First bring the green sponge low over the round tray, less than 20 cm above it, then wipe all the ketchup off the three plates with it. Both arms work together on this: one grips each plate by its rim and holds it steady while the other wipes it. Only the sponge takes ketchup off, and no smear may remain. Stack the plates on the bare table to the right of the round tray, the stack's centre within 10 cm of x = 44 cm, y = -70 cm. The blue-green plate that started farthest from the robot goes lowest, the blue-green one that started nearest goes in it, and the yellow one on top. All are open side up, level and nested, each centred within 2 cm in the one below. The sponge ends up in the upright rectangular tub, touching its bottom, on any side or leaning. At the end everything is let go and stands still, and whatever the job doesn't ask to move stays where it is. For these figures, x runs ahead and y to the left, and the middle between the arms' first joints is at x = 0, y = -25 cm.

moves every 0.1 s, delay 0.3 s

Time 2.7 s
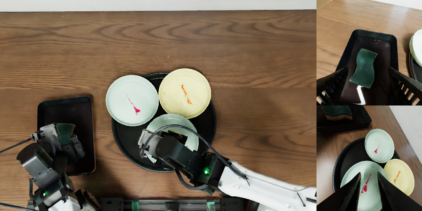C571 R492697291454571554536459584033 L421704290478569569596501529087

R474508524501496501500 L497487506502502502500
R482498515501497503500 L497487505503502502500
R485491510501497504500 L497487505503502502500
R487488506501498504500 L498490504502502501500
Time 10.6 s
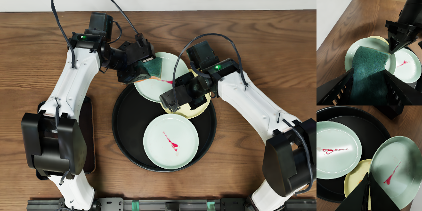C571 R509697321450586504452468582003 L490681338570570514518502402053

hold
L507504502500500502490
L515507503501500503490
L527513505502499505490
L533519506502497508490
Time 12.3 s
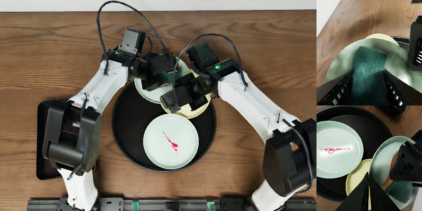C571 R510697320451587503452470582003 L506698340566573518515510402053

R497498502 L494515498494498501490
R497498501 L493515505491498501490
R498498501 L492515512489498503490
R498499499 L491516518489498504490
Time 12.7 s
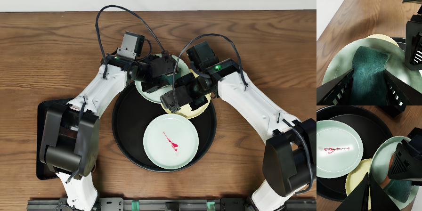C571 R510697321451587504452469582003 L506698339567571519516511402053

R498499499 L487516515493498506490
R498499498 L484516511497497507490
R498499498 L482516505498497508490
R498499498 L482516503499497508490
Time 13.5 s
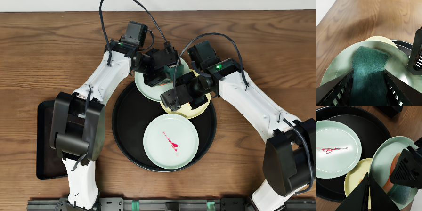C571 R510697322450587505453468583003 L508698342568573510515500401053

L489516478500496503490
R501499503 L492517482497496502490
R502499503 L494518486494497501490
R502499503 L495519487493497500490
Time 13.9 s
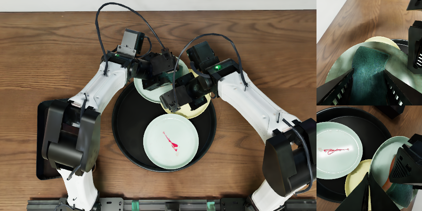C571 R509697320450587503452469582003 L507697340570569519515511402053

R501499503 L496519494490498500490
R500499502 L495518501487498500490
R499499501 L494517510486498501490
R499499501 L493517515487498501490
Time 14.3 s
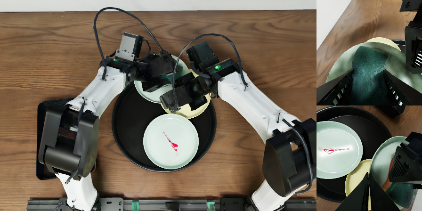C571 R510697321451587504452469582003 L507697340571567521517514402053

R498498500 L490516512491498504490
R497498498 L487516508495498506490
R497498497 L484516504497498509490
R497499498 L482516503498498511490
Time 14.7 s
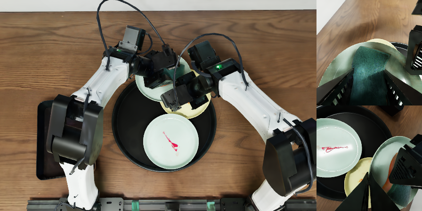C571 R511697322451587505453469582003 L509697342572568513515503401053

R498499498 L481517496501497513490
L481517489505497514490
L481517481506497514490
L481517475506497514490
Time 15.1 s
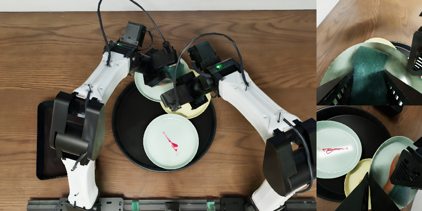C571 R510697321450586504453468582003 L508697342570571510515499401053

R504501503 L486517479503498510490
R504501503 L489518484500498507490
R504501503 L491519490498498505490
R504501503 L492518491497498503490
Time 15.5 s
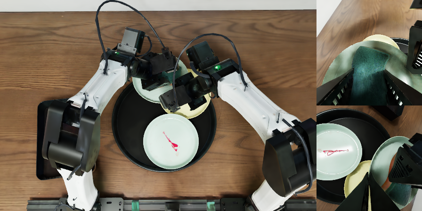C571 R509697320449586503452468582003 L506697339566573517516509402053

R503500502 L492514501493498503490
L491511510490498503490
L493491515496498502490
L495471517504498500490
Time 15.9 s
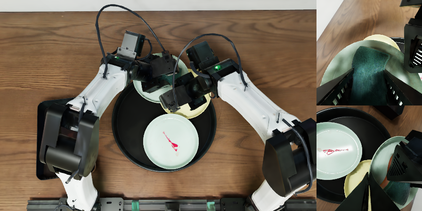C571 R509697321450586504452468582003 L506697339567572519516511402053

L493455511507498500490
R502503497 L492444507507497501490
R502504497 L487444499506496501490
R502504497 L483443496506495502490
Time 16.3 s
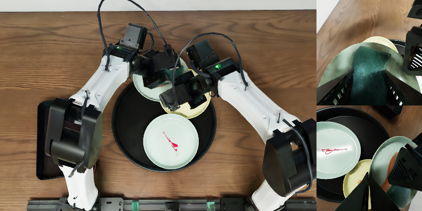C571 R509696322449586505452467582003 L507694341567573514515505401053

R502504497 L464458503505489502490
R502504497 L447473513504483502490
R502504497 L434488518502479501490
R502504497 L433497515500478502490
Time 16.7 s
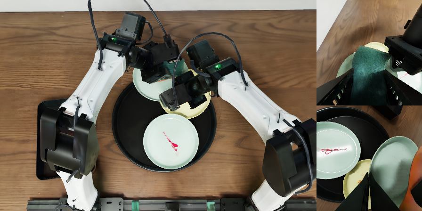C571 R509696322449586505452467582003 L506681339566573515516505401053

R502504497 L447502508499482502490
R501503498 L459502504499485502490
L474499500499490502490
L483497498500494502490
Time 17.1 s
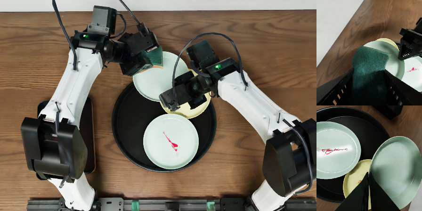C571 R509696321450586505452468582003 L489677346563572528534507406053

L487496497501496502490
L488496497501496502490
L488496496501496502490
L488496496501496502490
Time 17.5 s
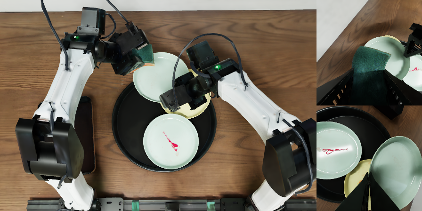C571 R509697321450586504452468582003 L484678347561573531541505409053

L490496498501497502490
L494499499
L497502499
L499502499
hold
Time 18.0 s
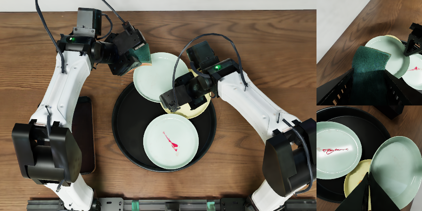C571 R509697321450586504452468582003 L482677347560573534543507410053

hold
hold
R505493501502502500498
R508485502504504501498
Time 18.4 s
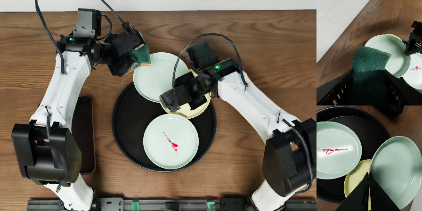C571 R509697321450586504452468582003 L481677347558574534544507410053

R522484506505511502498
R533486510505518502498
R550497512501527501498
R560506513497533500498
R567511514495538499498
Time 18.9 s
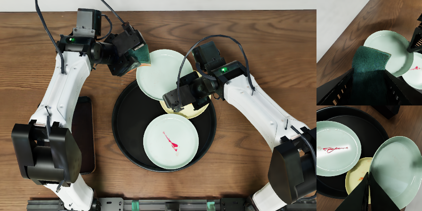C571 R511694321449586509455465582003 L481677347558574534544507410053

R568512515495539499498
R568511514496540500498
R569510514496540500498
R569508513496540500498
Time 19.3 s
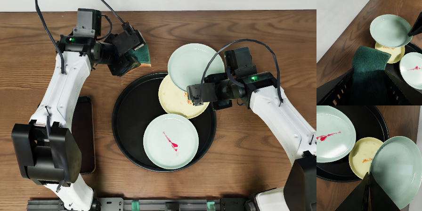C571 R533695325455585527487463592003 L481677347558574534544507410053

R570507514497540500498
R570507514498540501498
R572507513498540501498
R565512511498536501498
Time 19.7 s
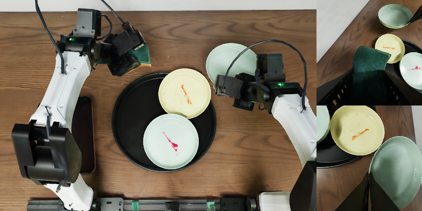C571 R557698329470586541526466590003 L481677347558574534544507410053

R559518510498532500498
R547532507496524501498
R540544503494518501498
R530551500494511501498
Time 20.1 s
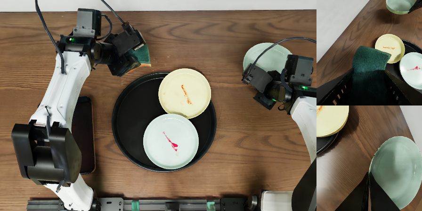C571 R579698333488585552558464573003 L481677347558574534544507410053

R523552499495507501498
R514546498495504501498
R508540497495502501498
R504532497496501501498
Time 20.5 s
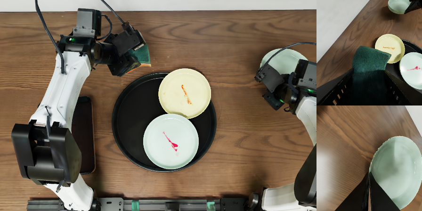C571 R592709335497585553570464561003 L481677347558574534544507410053

R503529497497500501498
R501523496497500501498
R500518496496500501498
R500513497497500501498
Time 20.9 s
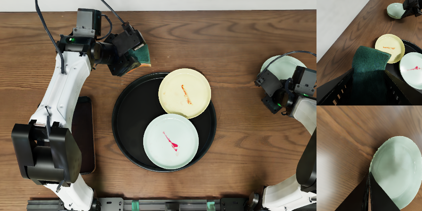C571 R595718335498585552572465560003 L481677347558574534544507410053

R500511499
R500511499
R500511498497500501498
R500509499
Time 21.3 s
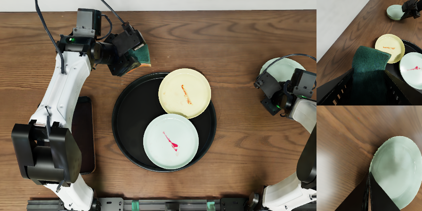C571 R595720334498585552572465560003 L481677347558574534544507410053

R500508498
R500508498
R500507498
R499507497
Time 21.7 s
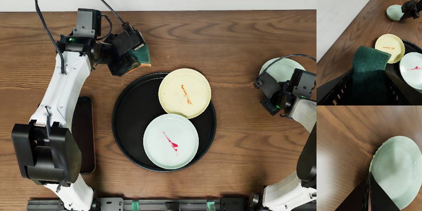C571 R595721334498586552572465560003 L481677347558574534544507410053

R499507497
R499507497
R499507497
R499507497
R499507496
R499507496
R499507497497500501522
R499507497497500501522
R500504497498500500514
R500500500500500500500
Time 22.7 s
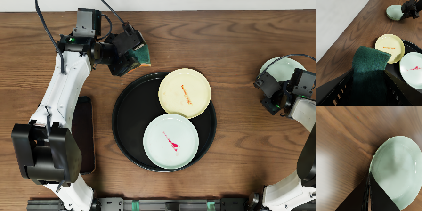C571 R595721335498585552572465560003 L481677347558574534544507410053

R500500500
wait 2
R500494502502500499500
R500487505504500499500
R500472507506500498500
R500457508508500497500
R496440502508500497500
R492426500510500497500
R479428495510500497500
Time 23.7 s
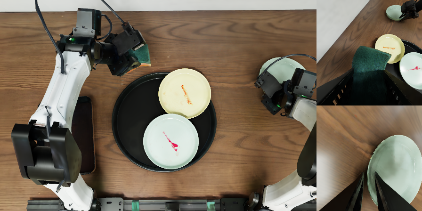C571 R596721334498586551572465560024 L481677347558574534543507410053

R466436490509500498500
R452454481503504505505
R446469472499508511505
R442482466495512520500
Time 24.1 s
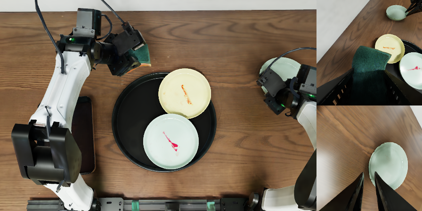C571 R591706331498585553571464561024 L481677347558574534543507410053

R440488462493515526500
R438489462493517530500
R435489462492518533500
R433496461490518532500
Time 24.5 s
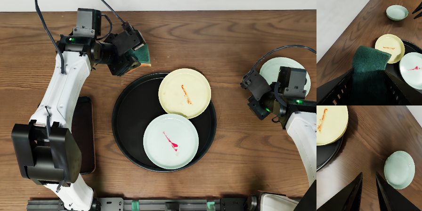C571 R572699322489587549576476561029 L481677347558574534544507410053

R433503459488517531500
R440509462489515524500
R448511466491513518500
R463508476494511511500
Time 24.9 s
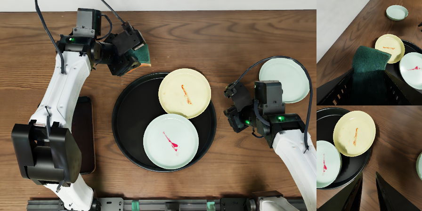C571 R550700310470585543586504551029 L481677347558574534544507410053

R477504484497510506500
R490498494500509503500
R498495499502507502500
R501493502503506501500
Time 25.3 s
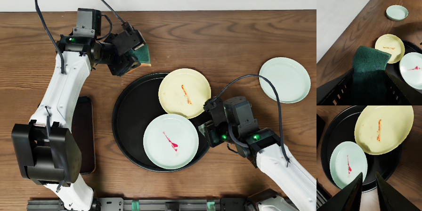C571 R532706299458583537586523545029 L481677347558574534544507410053

R501493502504504501500
R501492502504503501500
R501493501504502501500
R500493501504501501500
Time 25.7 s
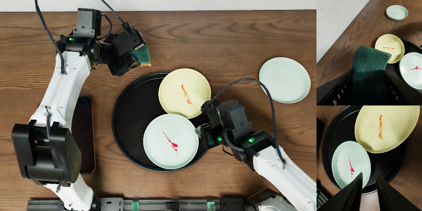C571 R531707298459584537588526540029 L481677347558574534544507410053

R500497500
hold
hold
hold
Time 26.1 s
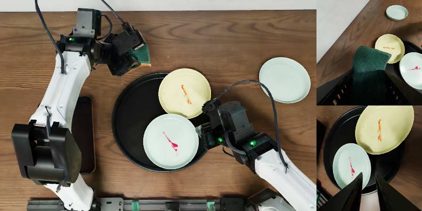C571 R531705299459582540589525539029 L481677347558574534544507410053

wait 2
R497505502499500500500
R495511505
R494521505497500498500
R494529503496500497500
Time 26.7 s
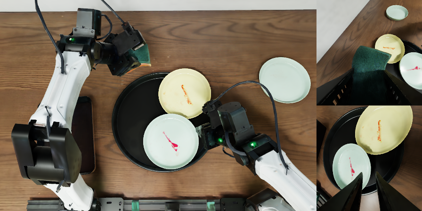C571 R531705299459581541589525539029 L481677347558574534544507410053

R495529500496501497500
R497527499496501498500
R499524498496501498500
R499523497497501498500
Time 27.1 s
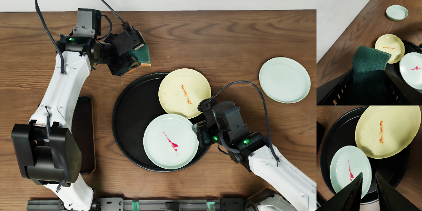C571 R528709301459581542588524540029 L481677347558574534544507410053

R500517497497501498500
R501512497497501498500
R502507498497501498500
R501506499
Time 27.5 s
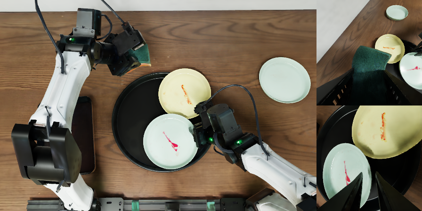C571 R527715302459581542588524540029 L481677347558574534544507410053

R501506499
R501506499
R501504499
hold
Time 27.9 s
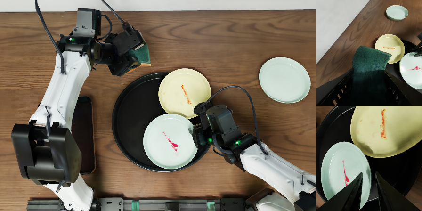C571 R527716301460582541589524539029 L481677347558574534544507410053

hold
hold
hold
R499498502
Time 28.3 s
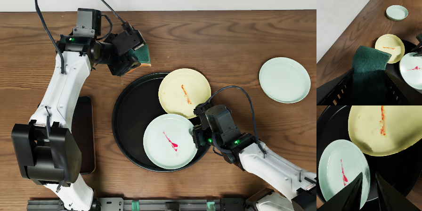C571 R527718301461583540589524538029 L481677347558574534544507410053

R499498502
R499498502
R499498502
R499497502
R499498502501500501471
R499498502501500501471
R499498502501500501492
hold
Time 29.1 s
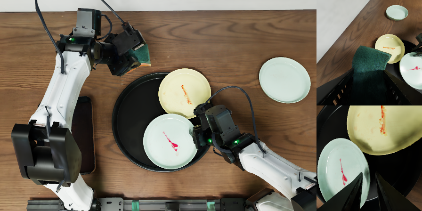C571 R527718300461584539589524538018 L481677347559574534544507410053

hold
hold
R496485507505499502497
R492471515510499505497
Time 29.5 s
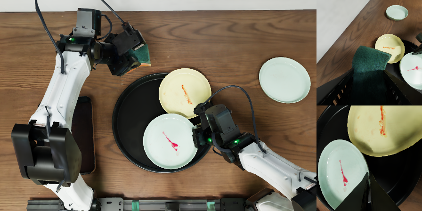C571 R527717301461583540590524537004 L481677347559574534544507410053

R489455519511499506497
R488445521511500506497
R490442518507500504497
R493445514504499502497
R495445522503495502497
R497445531503492502497
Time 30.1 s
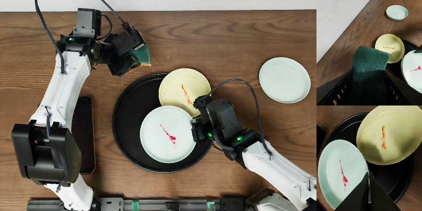C571 R525709305458579545589524539004 L481677347559574534544507410053

R501474529496489500497
R505509520487486498497
R503521529486487499497 L506501496500498500490
R498510545492489502497 L511502493500496500490
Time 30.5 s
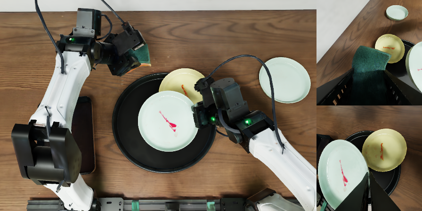C571 R524691313458579544588524542004 L481677347559574534544507410053

R493496559498491506497 L525506483500492501490
R493495561499492506497 L538513473497489501490
R494499557498494506497 L545518467495487501490
R495502552498494505497 L541520468494483502490
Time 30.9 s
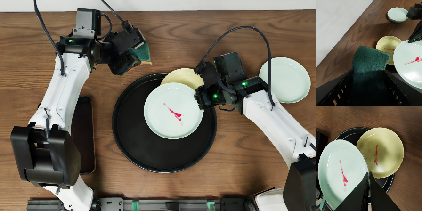C571 R527697323458587528586527544004 L481676347559572537545508411053

R495500539499495505497 L528520475494483503490
R496498528500496505497 L517519483494485503490
R496497513499497504497 L504517492496488503490
R496497505499498504497 L498515496497492503490
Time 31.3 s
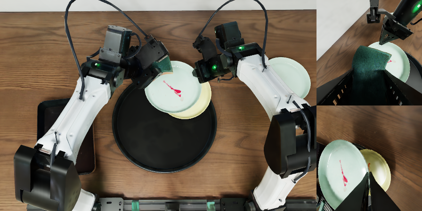C571 R527698343455586524583530547004 L497676338557570542551510415053

R497498501499498504497 L496513497498495503490
R498498500499499503497 L497511497499497503490
R498499500499499503497 L498511496499498503490
R498499500499499503497 L498511496499498503490
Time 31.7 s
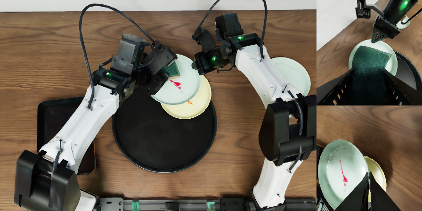C571 R527698350453585523581531549004 L501678335552572545560506420053

L499509497499499503490
L500505498
L500503499
L500502499
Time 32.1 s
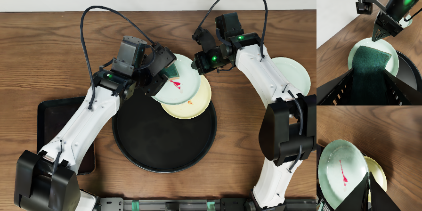C571 R526697350452584523580533550004 L501680334550573546562507422053

hold
hold
hold
L507503503500501501490
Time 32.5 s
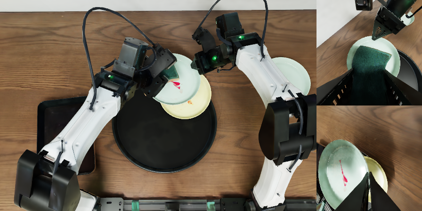C571 R526697350450584522580534550004 L501681334549574546562508422053

L514505507500502503490
L525509514500503506490
L533513523500503508490
L527519521500502508490
L516525517499501508490
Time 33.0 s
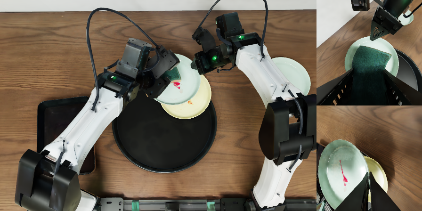C571 R526697350450584522580534550004 L502681333549575545561508421053

L504528512499500507490
L499529511500500506490
L497531508500500505490
L494539502498500506490
